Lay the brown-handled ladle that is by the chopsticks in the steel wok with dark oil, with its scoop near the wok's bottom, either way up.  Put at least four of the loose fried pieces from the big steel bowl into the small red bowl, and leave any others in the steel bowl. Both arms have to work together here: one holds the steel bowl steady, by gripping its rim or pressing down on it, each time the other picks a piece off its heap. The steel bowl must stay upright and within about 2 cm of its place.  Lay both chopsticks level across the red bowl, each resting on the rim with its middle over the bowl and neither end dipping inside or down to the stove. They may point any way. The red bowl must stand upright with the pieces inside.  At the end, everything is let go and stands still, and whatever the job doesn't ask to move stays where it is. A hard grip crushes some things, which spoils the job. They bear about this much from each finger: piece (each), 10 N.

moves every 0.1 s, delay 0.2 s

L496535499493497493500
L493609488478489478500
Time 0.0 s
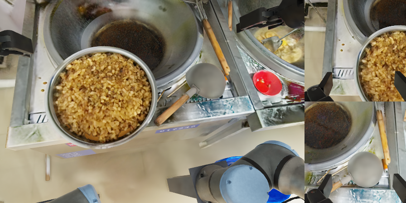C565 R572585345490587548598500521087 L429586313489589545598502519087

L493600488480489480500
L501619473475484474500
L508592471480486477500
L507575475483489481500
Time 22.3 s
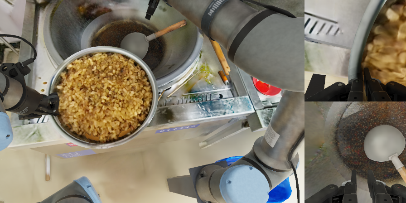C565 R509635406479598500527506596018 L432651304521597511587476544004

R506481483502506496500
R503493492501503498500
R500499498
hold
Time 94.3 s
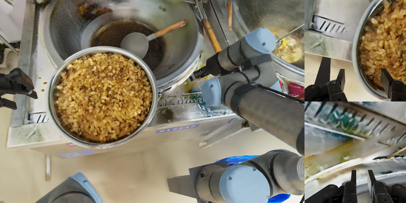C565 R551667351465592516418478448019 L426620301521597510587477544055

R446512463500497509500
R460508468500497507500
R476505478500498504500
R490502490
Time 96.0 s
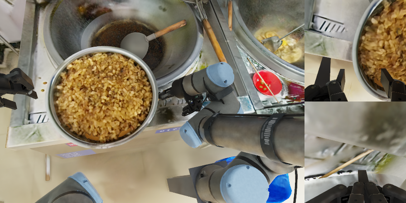C565 R523680337452587515424468443000 L426620301521597510587477544055

R493511502
R494510502
R494510503
R495508502
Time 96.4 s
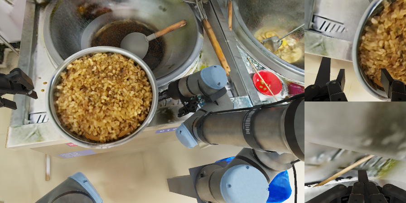C565 R521684338453587515424468443000 L426620301521597510587477544055

R496505502
R504502503
R509501506
R513500507
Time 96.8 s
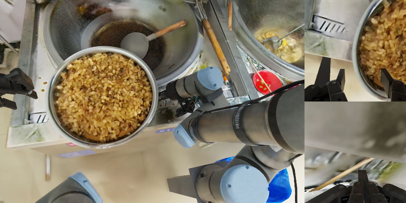C565 R519686338453587515424468443000 L426620301521597510587477544055

R512500506
R511500505
R510499505
R507499505
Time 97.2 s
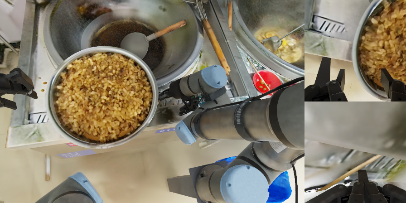C565 R524687340453587515424468443000 L426620301521597510587477544055

R507499504
R506500504
R507500503
R506500504
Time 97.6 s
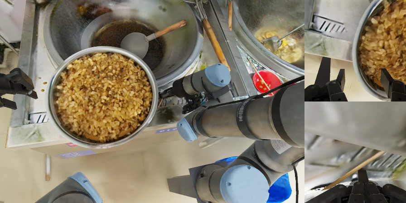C565 R527687342453587515424468443000 L426620301521597510587477544055

R505500503
R504499503
R504500502
R504500503
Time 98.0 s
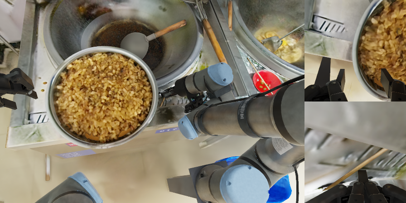C565 R529687343453587515424468443000 L426620301521597510587477544055

R504499503
R504500502
R503500502
R502500502
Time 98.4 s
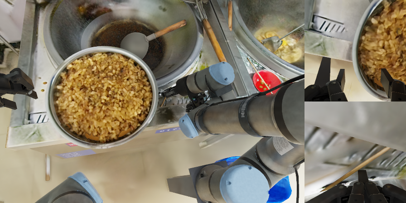C565 R530687343453587515424468443000 L426620301521597510587477544055

R502500502
R503500501
R503500502
R503500502
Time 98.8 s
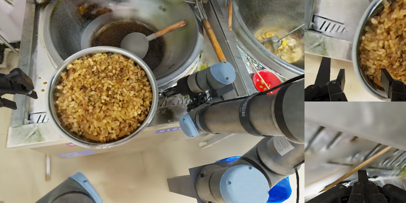C565 R531687344453587515424468443000 L426620301521597510587477544055

R503499502
R503500501
R502499501
R502499502
